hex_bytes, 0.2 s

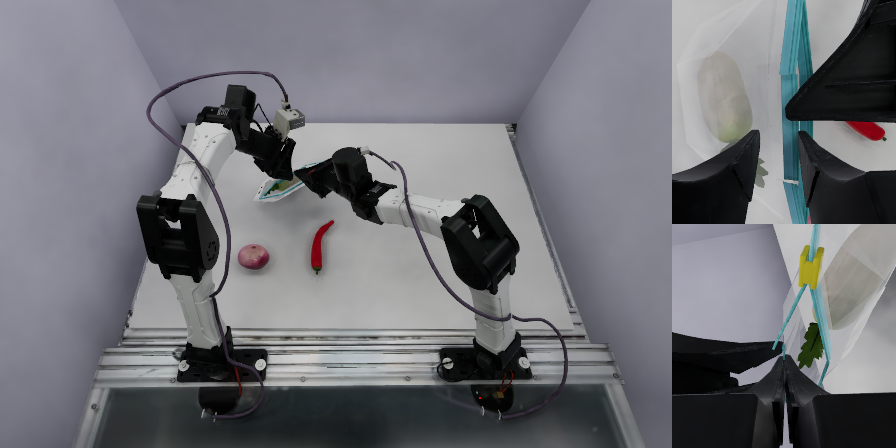R -91 686 556, -61 35 71, 21 94 -28, 1. L -126 681 554, 61 74 27, 58 -19 -79, 32. Camera 856, 0 86 50, 100 0 0

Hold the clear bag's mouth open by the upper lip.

7FF8037FB800800800FFF7F7805803800800800AB2
